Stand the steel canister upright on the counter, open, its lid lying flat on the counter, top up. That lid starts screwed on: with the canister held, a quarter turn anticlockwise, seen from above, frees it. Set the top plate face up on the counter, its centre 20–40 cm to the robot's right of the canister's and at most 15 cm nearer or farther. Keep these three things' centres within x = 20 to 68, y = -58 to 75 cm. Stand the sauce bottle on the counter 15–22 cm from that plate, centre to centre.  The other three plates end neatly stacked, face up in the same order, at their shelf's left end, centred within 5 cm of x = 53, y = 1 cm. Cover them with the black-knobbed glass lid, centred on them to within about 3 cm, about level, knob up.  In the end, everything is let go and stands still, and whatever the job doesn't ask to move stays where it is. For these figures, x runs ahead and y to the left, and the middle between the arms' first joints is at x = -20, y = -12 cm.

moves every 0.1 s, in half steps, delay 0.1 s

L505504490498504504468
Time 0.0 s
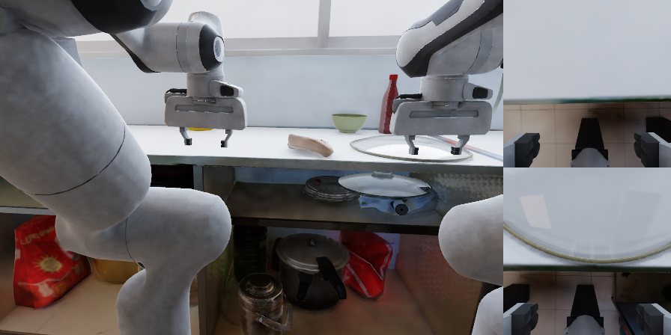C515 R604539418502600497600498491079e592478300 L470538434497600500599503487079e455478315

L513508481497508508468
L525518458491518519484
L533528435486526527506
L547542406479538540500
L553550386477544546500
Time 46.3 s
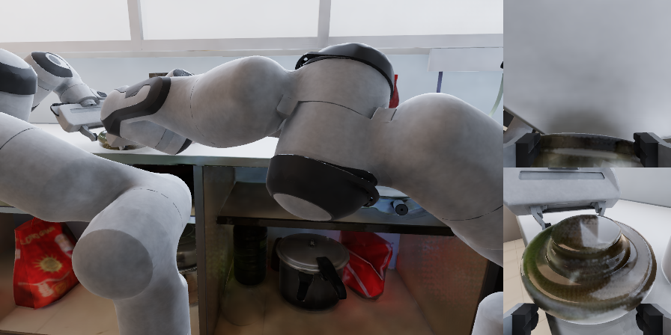C515 R420541453438558553565500576078e523514338 L392539470563573475537500593078e390512373

R479522518507502508500 L498536506498504494500
R481514515506502506500 L500528504498504496500
R483514515506500506500 L502520504
R483512515506500504500 L502514502
R485512515506500504500 L504512502
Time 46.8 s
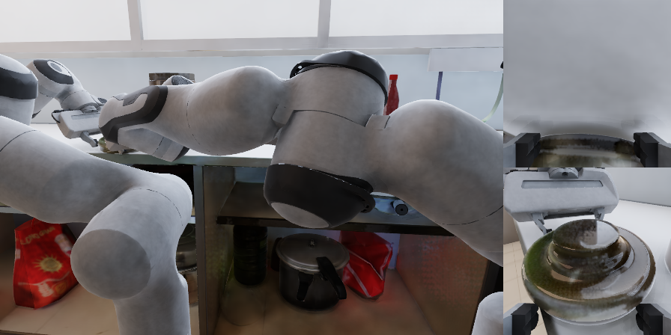C515 R419543453438557554566501575078e522516338 L392543471564572473538500592078e389515374

R485512515506500504500 L504512502
R485512515506500504500 L504510502
R485512515 L504508502
R485510515 L504504500
R485508515 L502502500
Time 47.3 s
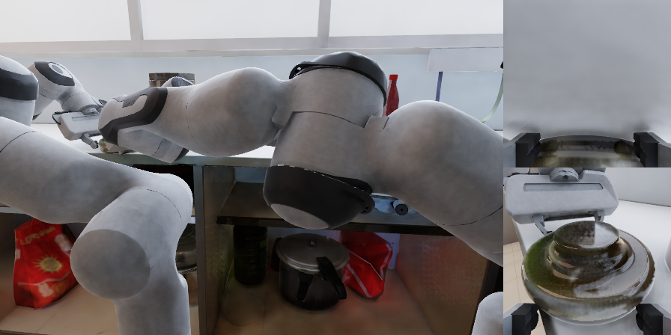C515 R419544453438556555567501575078e522516338 L392544471563572473539501592078e389515375

R485508515
R485508515
R485508515
R485508515
R485508515
R485508515
R485508515
R485508515
R485508515
R497506510 L492498505
R506504506 L483496509
R520500500 L473494510
R532496498504498500500 L463492513
R554480492504498494500 L456478503
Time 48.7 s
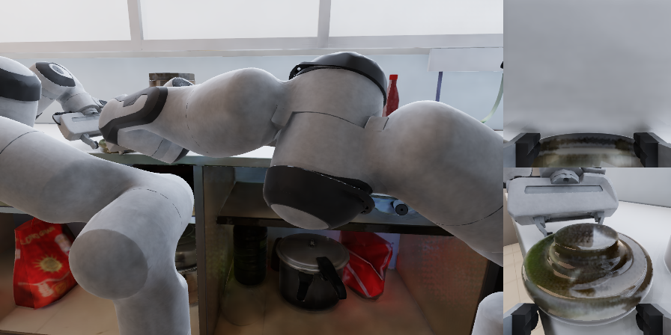C515 R419544453438556555567501575078e522516338 L392544471563572471541501591078e390516376

R573464484503498488500 L451466492
R602440474501498482500 L447442468
R626428464498498474500 L446422448
R649442450494504476460 L447404434502494502500
R666462441490512481460 L450394426504494502500
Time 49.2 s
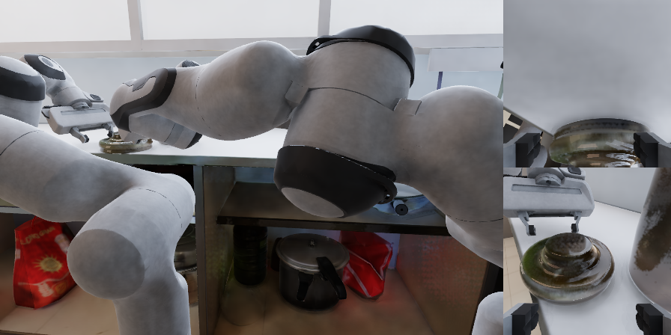C515 R431534453443558559568492573070e526509331 L386538467564571470542501591078e390515377

R677500430489522489460 L456398429504494502500
R683530424489530493460 L463408437504496504500
R684554420492538499480 L470426452
R686564419496544502500 L479442465
R687566423500548506500 L486460481
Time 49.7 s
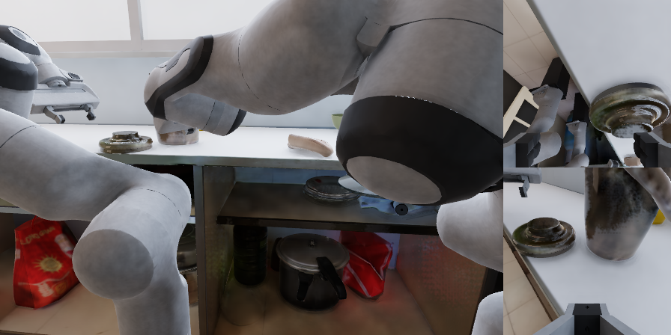C515 R460531442455563563578493562000e538499311 L379523455563572471541500591078e391510372

R689560425504552506500 L491474491
R689554429508554505500 L492482495
R687550431510556505500 L494484496
R678554442514556501500 L494484496
R669558453516556497500 L494484496
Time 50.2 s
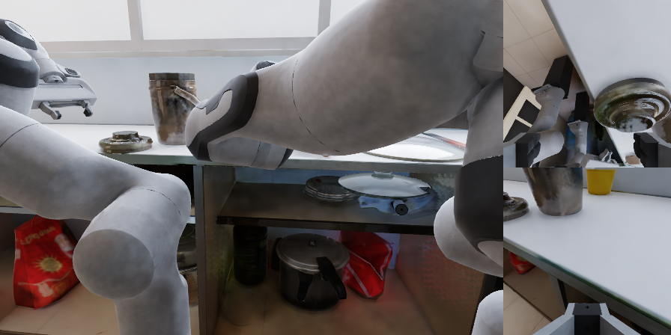C515 R490544430472564572593499537000e548504290 L379521454563572471542501591078e392509372

R652574472517558489500 L492486497
R640588489519560483500 L494488496
R619616511518564475500 L496494496
R605632530519566466500
R592644549521568460500
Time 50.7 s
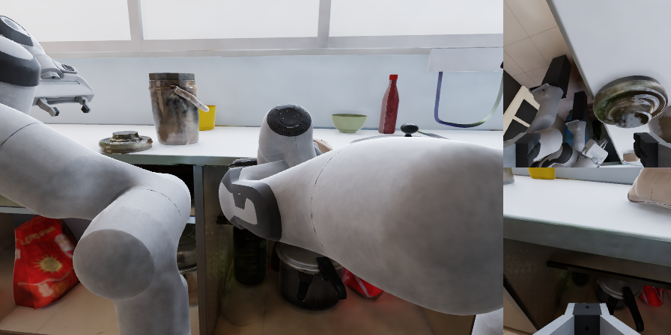C515 R513561425501561579600493504000e547524277 L378519453564572473540499592078e393508372

R585648564521568456500
R578636580521564458500e413664569
R569624591521558462500e415636591
R564596603520546474500
R559576610517536483500
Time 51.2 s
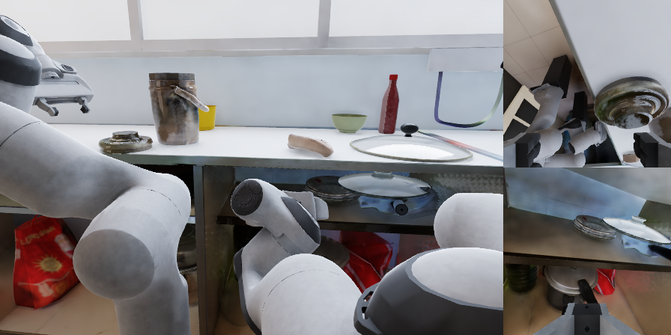C515 R529588434545548575589472464000e534552284 L378519453564572473540500592078e393508372

R557546620517526491500e425544622
R558530628518520495500e430524632
R559512642520510502500
R560500652521502508500
R564492658521498510500e447480669
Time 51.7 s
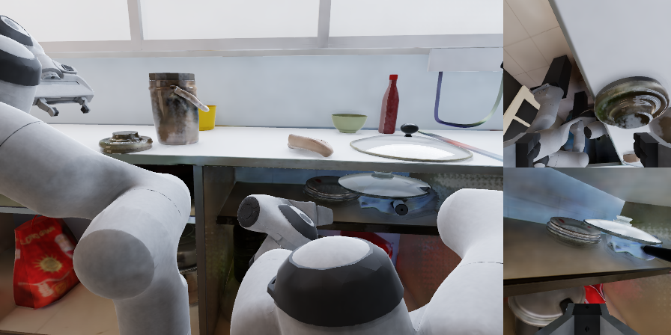C515 R541596456559538571581474448000e521560306 L378519453564572472540500592078e393508372

R565490661521496512500e457476676
R562492660521496514500
R560492660519496517500
R554492650517494517500e499468673
R547492643515494517500e510468662
